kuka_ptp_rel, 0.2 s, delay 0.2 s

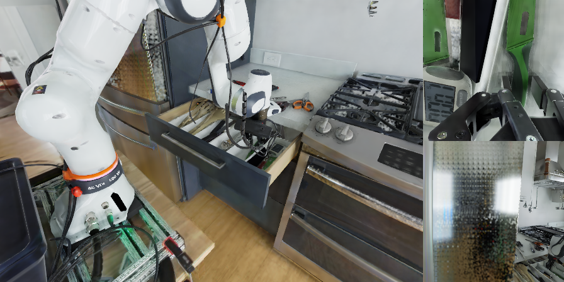R joints -26 40 14 -118 -17 164 -17, 595 -101 -137, 12 3 -99, -28 96 0, 31. Camera -57 -517 426, 55 60 -58, 73 -69 -2

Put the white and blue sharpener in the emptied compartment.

PTP_REL {A1 -0.03, A2 0.00, A3 0.02, A4 -0.01, A5 -0.06, A6 -0.03, A7 0.05}
GRIP(30.3)
